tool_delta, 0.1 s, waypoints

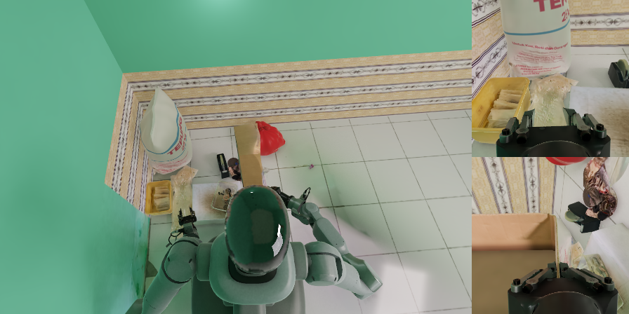R 126 1335 522, -74 30 60, 8 93 -36, 3. L -300 1404 415, -30 53 79, 95 9 30, 44. Camera 1624, -1 89 47, 100 1 0

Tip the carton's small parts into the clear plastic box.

R551501467494508475497 L500500500500500500501
